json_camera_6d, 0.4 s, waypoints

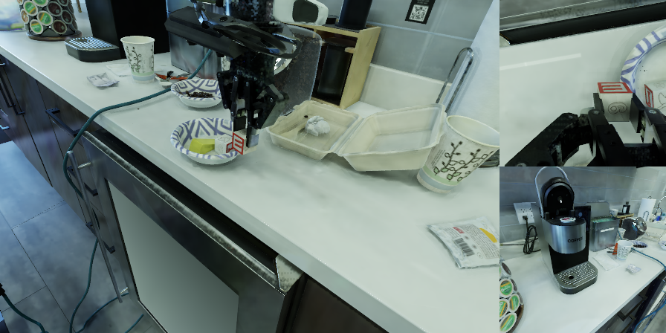R -6 -51 465, -9 83 55, -64 -47 61, 29. Camera 302, 7 -82 -57
{"arm": {"position": [-0.006, -0.051, 0.465], "rotation": [-0.762, 0.301, -0.573, -0.642, -0.468, 0.608], "gripper": 0.029}}

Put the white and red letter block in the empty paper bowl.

{"arm": {"position": [-0.065, -0.071, 0.496], "rotation": [-0.635, 0.392, -0.665, -0.768, -0.412, 0.491], "gripper": 0.000}}
